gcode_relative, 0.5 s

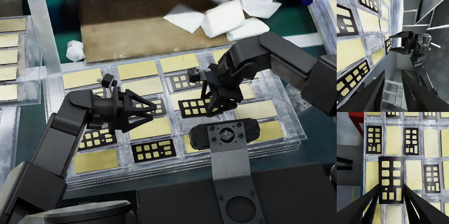R 508 -82 86, 0 46 -89, 100 4 2, 52. L 472 65 130, 0 -97 -25, 0 -25 97, 36. Camera -355 150 1170, 62 -10 -78, -16 -99 0

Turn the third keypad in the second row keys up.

T1 G91 G1 X6.0 Y-6.5 Z-28.0 A-3.3 B-0.3 C0.8 S42.3
T2 G91 G1 X0.6 Y-0.4 Z0.5 A0.0 B0.0 C0.0 S36.3
